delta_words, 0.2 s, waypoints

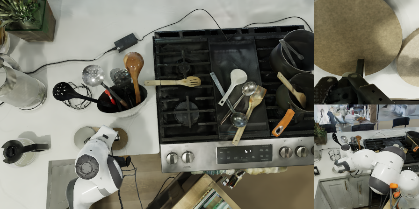R -236 923 63, -10 94 34, -98 -2 -22, 63. Camera 942, 0 98 22, 100 0 0

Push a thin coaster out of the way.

R left 4 up 8 away 2 tipnear 1 cw 1 tipleft 2 close 19
